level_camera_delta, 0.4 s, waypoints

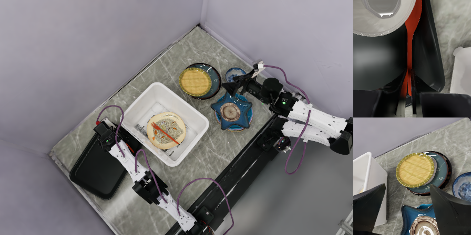R 247 886 459, -70 19 69, 69 41 60, 86. L -277 1098 224, -11 93 35, 75 -16 65, 7. Camera 1119, 0 95 30, 100 0 0

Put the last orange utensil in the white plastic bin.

L505456502509506488493
